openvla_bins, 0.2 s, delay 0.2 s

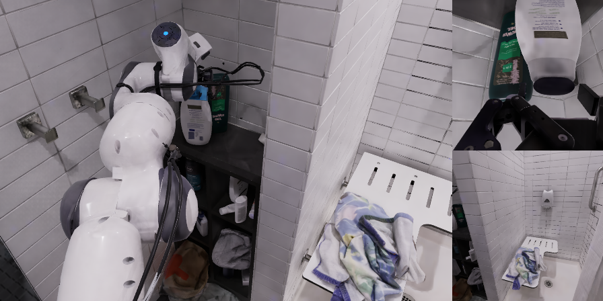R -102 -217 1149, 10 14 98, -99 -9 11, 70. Camera 915, 0 -78 -63

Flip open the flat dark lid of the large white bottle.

128 128 128 128 128 128 109
